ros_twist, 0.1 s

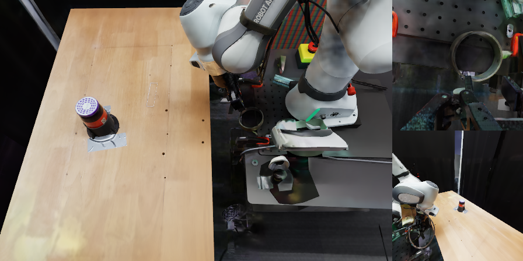R 223 43 84, -43 12 -89, -13 97 20, 40. Camera 323 466 747, 4 -44 -90, -100 -7 -1

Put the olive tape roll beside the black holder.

twist: {linear: {x: -0.037, y: -0.038, z: -0.076}, angular: {x: -0.25, y: 0.01, z: 0.06}}
gripper: {position: 0.040}
